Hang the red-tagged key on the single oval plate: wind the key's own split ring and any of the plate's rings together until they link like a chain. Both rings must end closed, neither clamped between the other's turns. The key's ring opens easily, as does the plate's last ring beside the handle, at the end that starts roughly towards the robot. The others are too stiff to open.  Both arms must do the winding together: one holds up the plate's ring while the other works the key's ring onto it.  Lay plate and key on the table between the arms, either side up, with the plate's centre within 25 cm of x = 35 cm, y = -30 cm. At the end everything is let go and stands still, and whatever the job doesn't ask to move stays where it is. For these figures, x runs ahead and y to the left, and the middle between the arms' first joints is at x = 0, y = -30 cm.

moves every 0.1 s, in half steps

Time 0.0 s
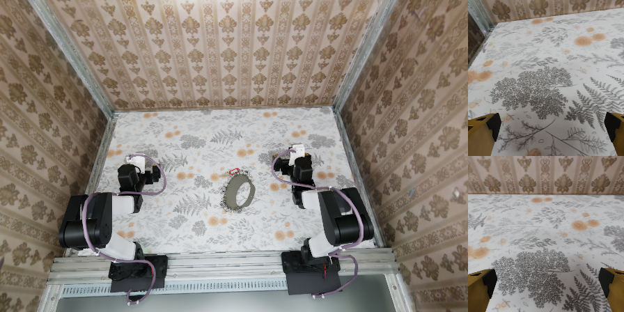C558 R556721393493537593600500507093 L405729386489545589599510507093

R477504519488492499460
R456506541474482498460
R455502543476482499460
R439504544470476497460
R429522531460472497467
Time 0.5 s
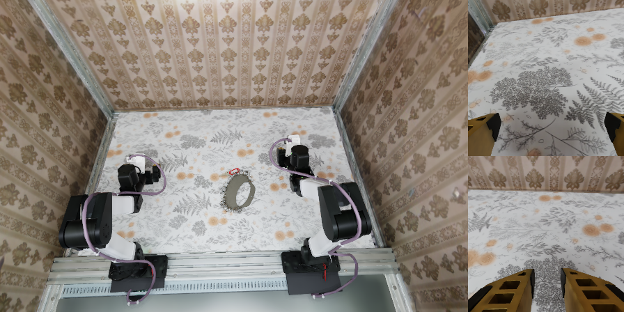C558 R552720400488544589599501512025 L405729386489545589599510507093

R417530532452466495486
R414528528449464497500
R415534512447464498500
R416540500443464497500
R417542487443466497500
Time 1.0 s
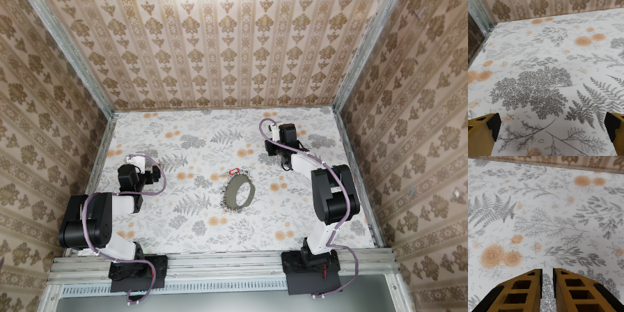C558 R536723410473567569595507530011 L405729386489545589599510507093

R417542479443466499500
R421542470443466499500
R424542462442466501500
R426540455442468501500
R426540446442468503500
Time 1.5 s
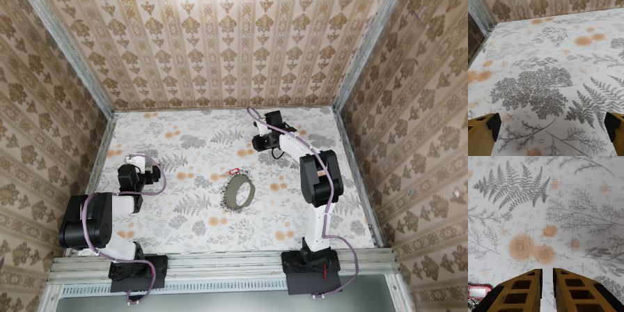C558 R522728410463583541589519543011 L405729386489545589599510507093

R428538437440470503500
R431538431440470503500
R436538422440472503500
R439536417439474505500
R446532414439476505500
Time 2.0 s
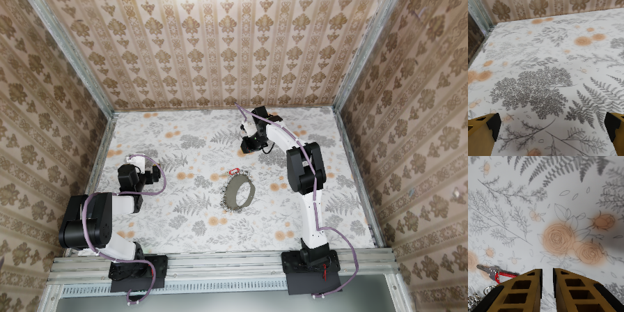C558 R510735405457590510581534547011 L405729386489545589599510507093

R453526418446480504500
R462518422452482504500
R474510433463486502500
R478504442467488503500
R479504446469490503500
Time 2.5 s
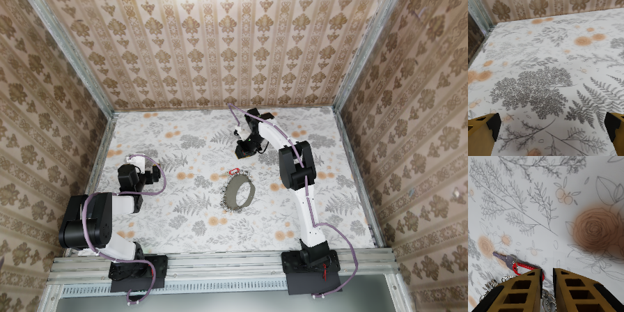C558 R505737398456589492578543546011 L405729386489545589599510507093

R478504450470490504500
R479506448471490502500
R479506448471490502500
R480504450473492502500
R482504451473492502500
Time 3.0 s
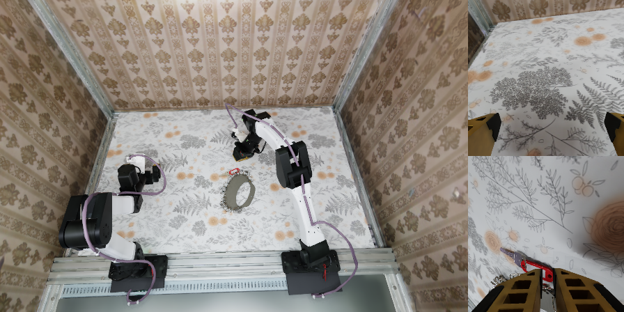C558 R503739395455588482576548544011 L405729386489545589599510507093

R485502456477492503500
R488502460479494501500
R489500465483494502500
R491498467484494500500
R491500469485494501500
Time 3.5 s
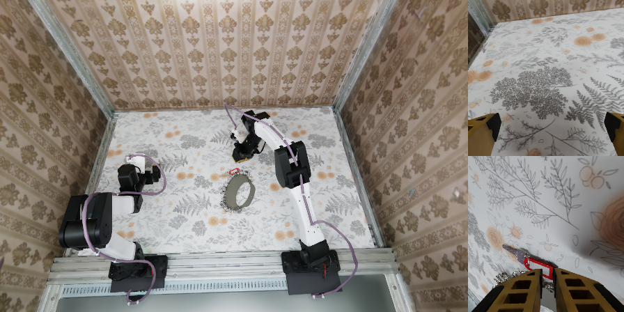C558 R502739393455587479576550543011 L405729386489545589599510507093

R491500469485494501500
R493502470485496501500
R497500477490498500500
R501498488494500501500
R503498497
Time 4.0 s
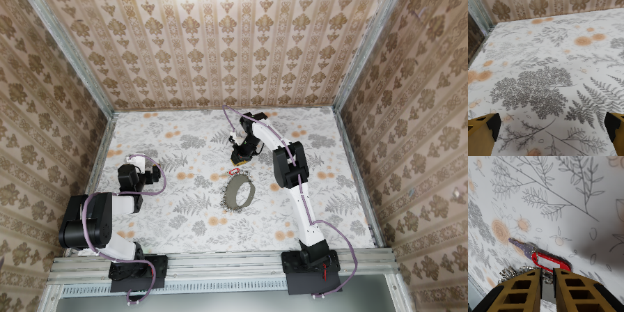C558 R501739389455585473574553541011 L405729386489545589599510507093

hold
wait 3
R495504497500496500500
R489506493500494502500
R486510491500492502500
R486508491498492502500
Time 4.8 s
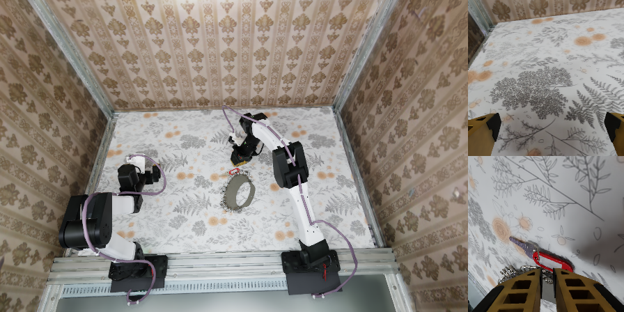C558 R500739389455585472573553542011 L405729386489545589599510507093

R484508490498492502500
R482508490497492503500
R482510488497492503500
R482510488497490503500
R486508491500492502500
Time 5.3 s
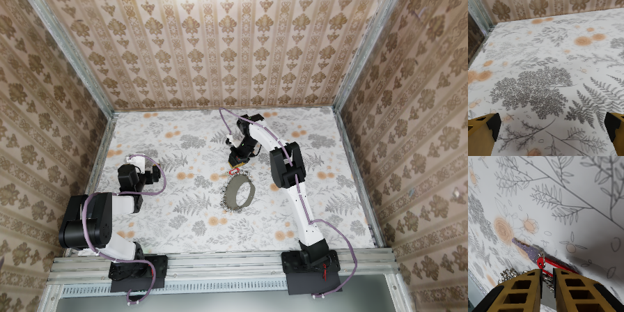C558 R498741387455583469570555545011 L405729386489545589599510507093

R490504492
R493502494
R495502495
R495500495
R495500495
R497502495
R497502497
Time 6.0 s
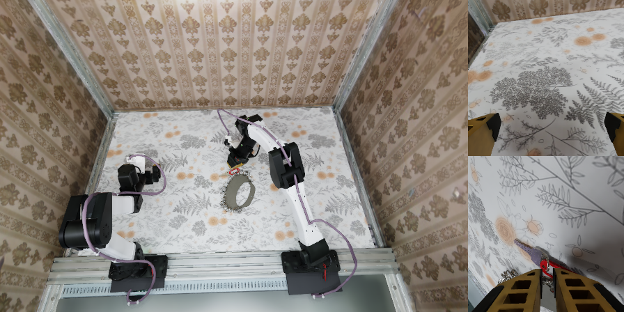C558 R497741387455583468569555546011 L405729386489545589599510507093

R500502498
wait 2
R500504498
R498506498
R497510497
R495510497
R492510498
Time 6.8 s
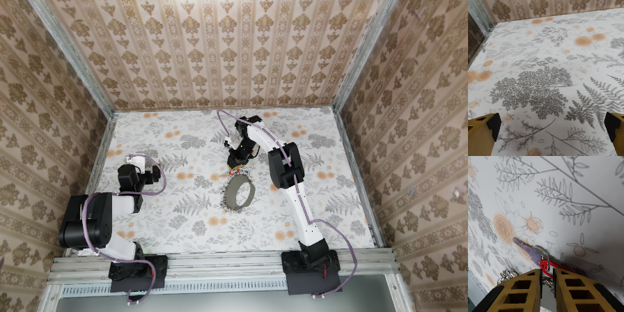C558 R497742385456583466569556546011 L405729386489545589599510507093

R489510502
R490506506
R492504508
R494502509
R496502509
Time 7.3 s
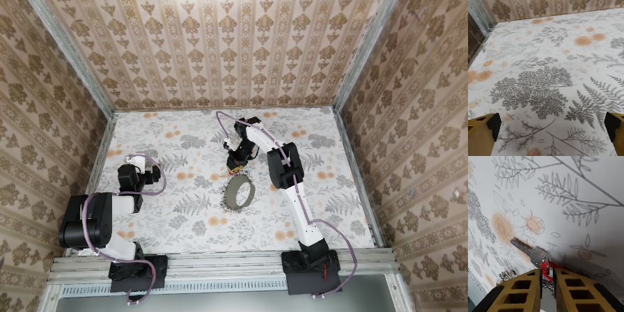C558 R496743385456583466569556546011 L405729386489545589599510507093

R496502509
R496502509
R498500508
R499500506
R501500504
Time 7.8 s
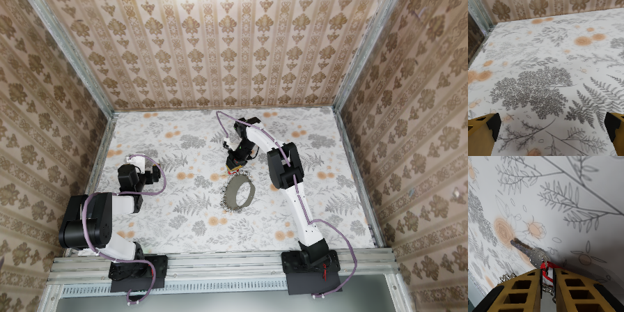C558 R495743385454582467568556546011 L405729386489545589599510507093

hold
hold
hold
hold
hold
R502500502500500498489
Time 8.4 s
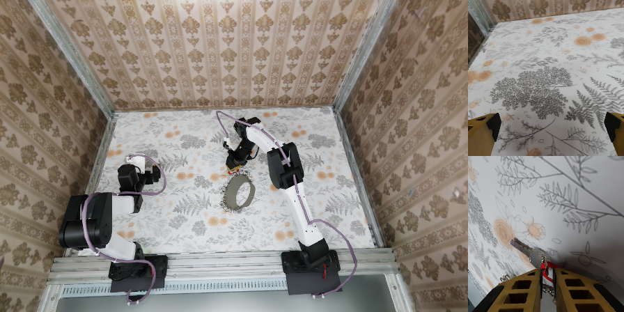C558 R495743386454583467569556546007 L405729386489545589599510507093

R502500500500500498489
hold
hold
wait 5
R502498500500500500514
R502498500500500500505
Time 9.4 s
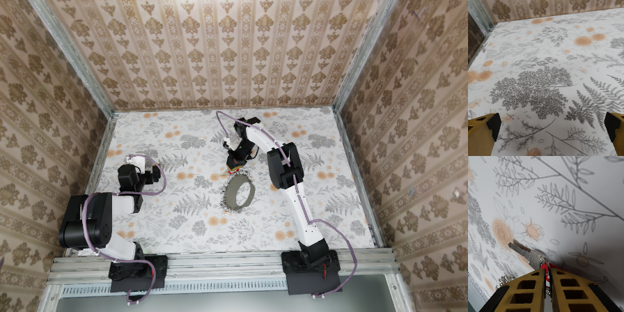C558 R495743386455583467569556546008 L405729386489545589599510507093

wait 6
R496496499
R496496499
R494496499
R492494498
R492494498
R490494498
R489492495
R490492498
R490492498
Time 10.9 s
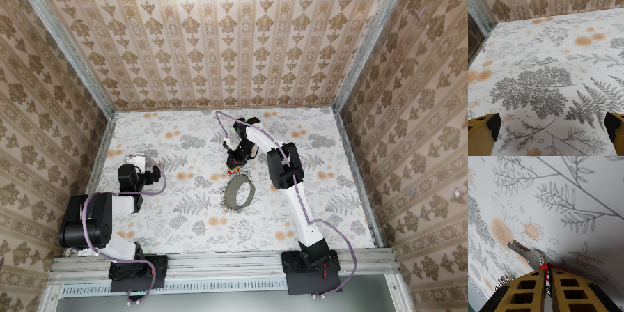C558 R495744386455583468569555546005 L405729386489545589599510507093

R490492498
R490492498
R490492498
R492492498
R494494499
R497496497
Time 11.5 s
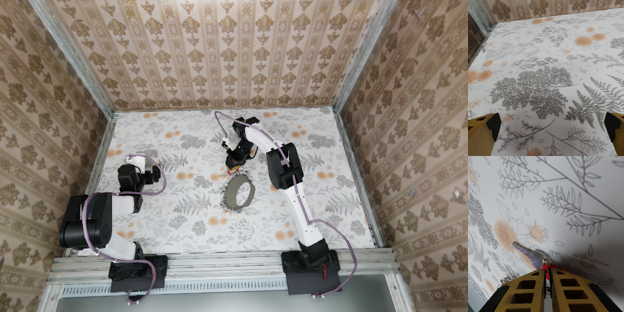C558 R494743386455584468569555547005 L405729386489545589599510507093

R498498498
hold
hold
hold
hold
hold
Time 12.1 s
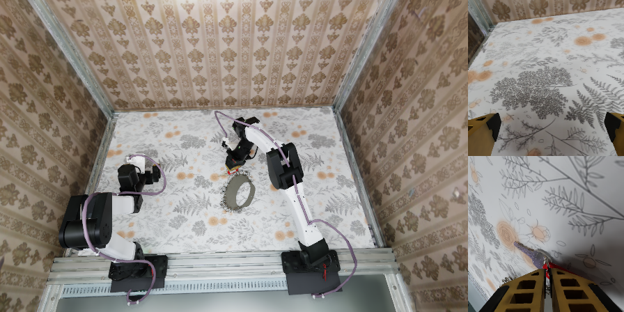C558 R494743385455583468569556546005 L405729386489545589599510507093

hold
hold
hold
R500500498
R498500498
R497500497
R495500497
R495500497
R496498499
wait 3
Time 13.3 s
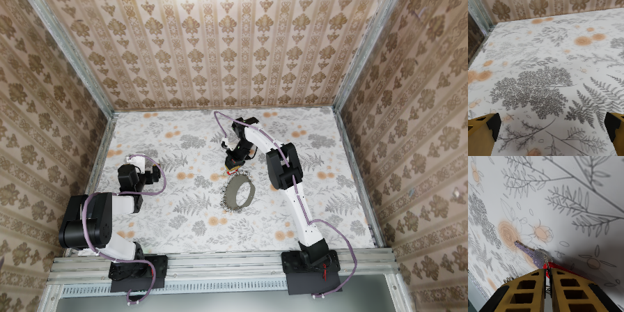C558 R494743385455583467569556546005 L405729386489545589599510507093

R498500500500500500495
R498498500500500500495
R498500500
R500500502
hold
hold
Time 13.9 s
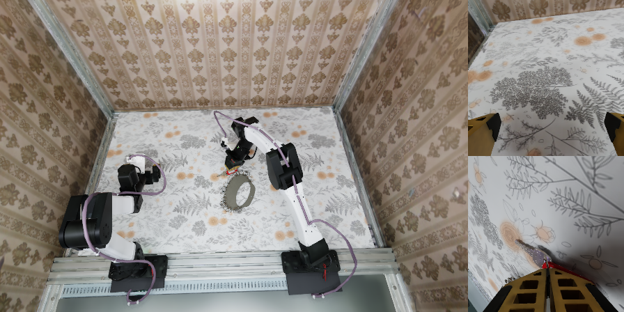C558 R493742385455583467569556546002 L405729386489545589599510507093

hold
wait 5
R503484503
R505466507
R506452512
R508450510
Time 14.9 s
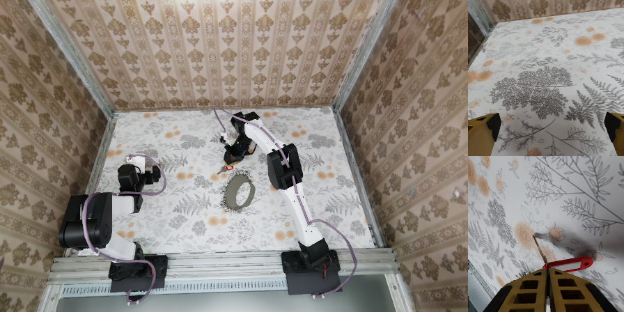C558 R492736387454583470568556548002 L405729386489545589599510507093

R513458505495500497499
R518464502491500494499
R528474512502496500499
R538480523513490507499
R548486531524486512499
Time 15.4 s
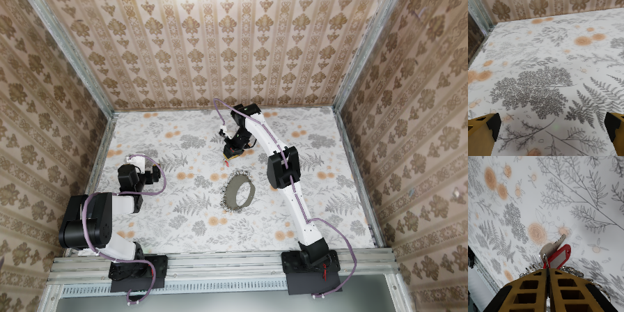C558 R493728390453583470566555550002 L405729386489545589599510507093

R551472546535484518499
R545452557548482523499
R536434568559480528499
R535430565564478527499
R535434565564478525499
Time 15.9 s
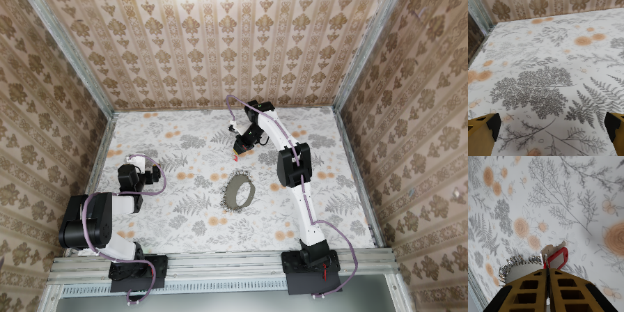C558 R502724396447583481557551565002 L405729386489545589599510507093

R537440564563478522499
R539442562563478520499
R542442559566478517499
R543440555566478515499
R538438552564480515499 L525496516491502494460
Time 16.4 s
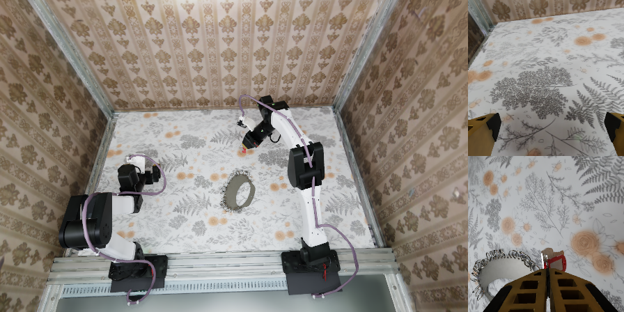C558 R510720402442582495547538580002 L405729386489545589599510507093

R534440549563482512499 L553492530485506486460
R533446544557484511499 L572484545480506481460
R532448540556484508499 L578480546478504479460
R534446540556486508499 L575490533470500479466
R534446539556486506499 L573504523466498480486
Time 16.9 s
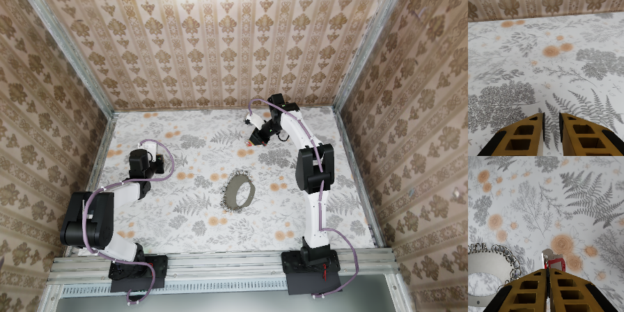C558 R516716405439579508539521590002 L419725394500553585600501499014

R535444537556486505499 L577512513461496483500
R535442537556486505499 L577516505460496487500
R537444535556486505499 L580514502460496487500
R538446531557488503499 L577510497461494491500
R539446529557488501499 L576510490462492494500
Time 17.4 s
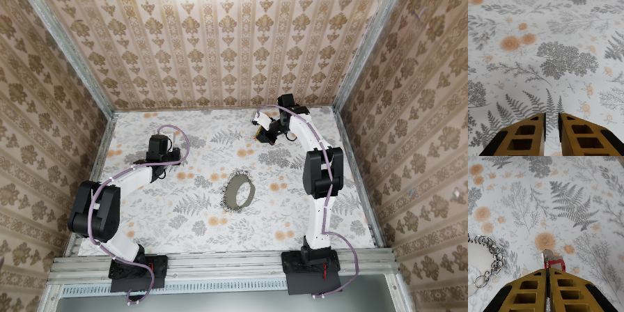C558 R523712408437575520532501595002 L439723398510569572599490495012

R537444529557488501499 L577510487462492496500
R526446530549490501499 L547512484472492498500
R528448529548490498499 L543514481471492500500
R531450525549490499499 L549514474471492502500
R537452519552490497499 L568508479469492503500
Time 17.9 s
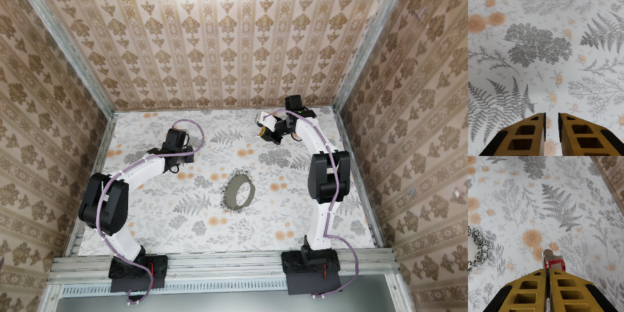C558 R527710409437572529527485595002 L453724396513579560599487497012

R531452519546492498499 L553504481477494503500
R530446523548492496499 L547508474476492505500
R530446521550490495499 L545514465474490508500
R537450517553490493499 L559514464471490510500
R533452518546494496499 L546510469478492507500
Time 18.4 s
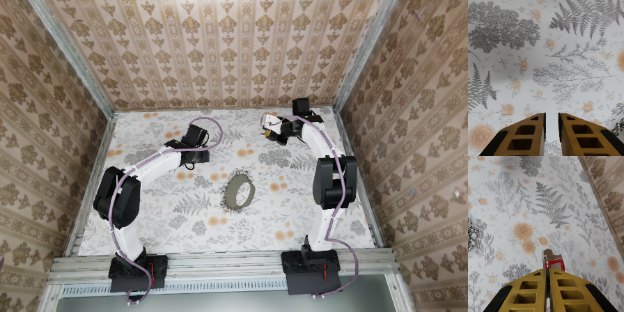C558 R532707409437568537522470593002 L468724392513586549599486497012

R533450518548494495499 L542512460477492511500
R531450517551492493499 L539514453475490513500
R536450512555492492499 L552514452474490517500
R531448517548494495499 L538514457480492514500
R531448515549494493499 L532518450480492516500
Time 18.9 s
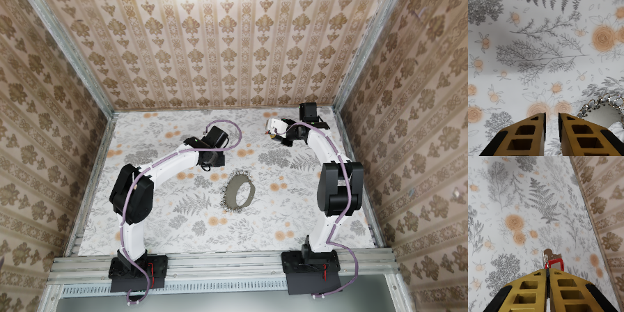C558 R537706408438564545518456588002 L482725385511591539599489498012

R531446515551492491499 L525520444479490520500
R537450508554492490499 L537520443479490522500
R532452511547494490499 L527516453483492519500
R532450511550494489499 L523518444483492521500
R531450509550494487499 L518518438483492523500
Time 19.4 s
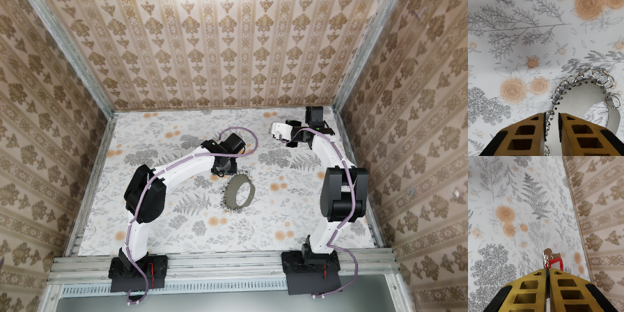C558 R541704407439559552513442581002 L492727377506595531600494499012

R536450502553494485499 L526520432482490527500
R531450507548496488499 L514518446486492524500
R531450507548496486499 L510520437488494526500
R532450505551494485499 L505520433487492530500
R537452500553494483499 L512522427489492532500
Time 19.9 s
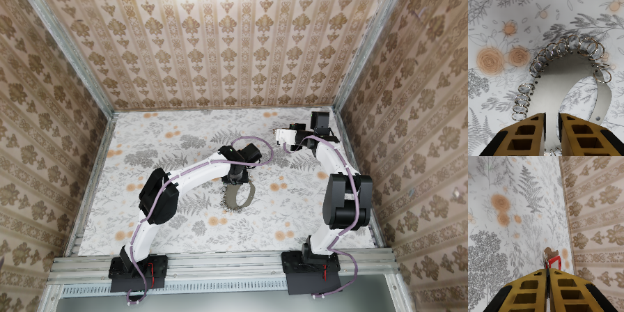C558 R546703405441555559506430571002 L501730366498597524600502500012

R540450497555496482499 L515524417490492535500
R540450497558496480499 L509526408490494537500
R538450496558496478499 L500524410492492537500
R538448496559496476499 L491520414496492538500
R536448496557496476499 L484518418497492538500
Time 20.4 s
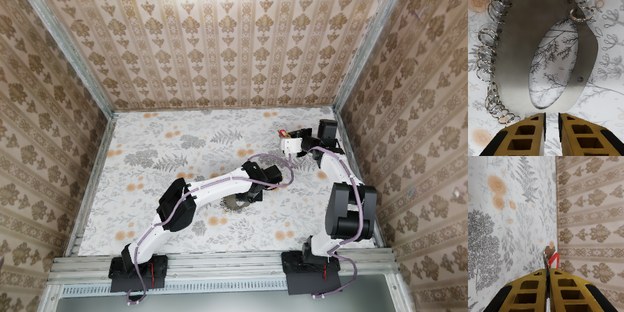C558 R551702402443549566499419559002 L510734351488597520599512499012

R531448497554496477499 L478514425499494539500
R529450498550498480499 L474510441500494535500
R530454494552498477499 L467504466501494531500
R533456489553498475499 L460500487501492525500
R534454487553498475499 L460496497501494523500
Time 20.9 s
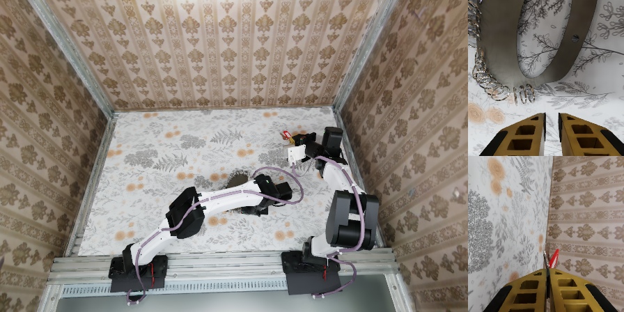C558 R555702398446542573488410543002 L512736339479596519598521499012

R528452496546500480499 L461496499501496521500
R523452497543500481499 L463498500501496521500
R519454496541500481499 L465498500502498519500
R523458491541500481499 L467500499500498518500
R525458491541502481499 L472498498499498514500
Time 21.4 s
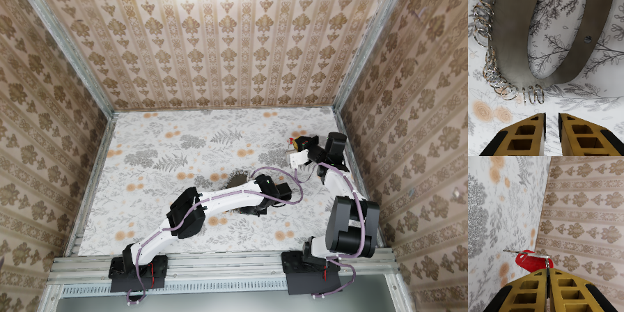C558 R558701396448537577481407532002 L510736340474595520596526501012

R525458491541502481499 L480498498500500510500
R522458493539502482499 L486498499499500506500
R517456498534502485499 L494498501
R516456502530502486499
R514458503527502490499
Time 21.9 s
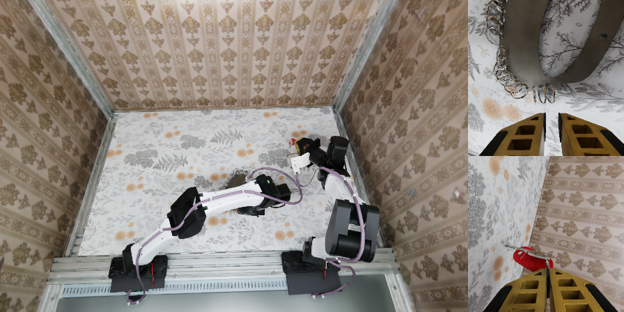C558 R559700394449534579477406525002 L507736339470593519595530501012

R514462503525502491499
R514462503525502491499
R514462501523504491499
R512466503522502493499
R505472503518502494499
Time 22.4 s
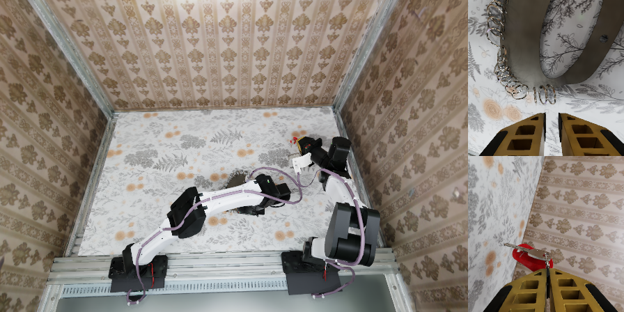C558 R560697394451530582474405519002 L507736340470593519595530501012

R505484505511502496499
R503490505507502497499
R502494502
hold
hold
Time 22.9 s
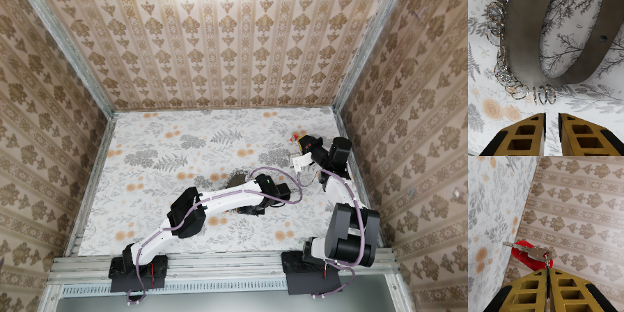C558 R560695394451526583473405514002 L507736340470594519595530501012

hold
hold
hold
hold
hold
hold
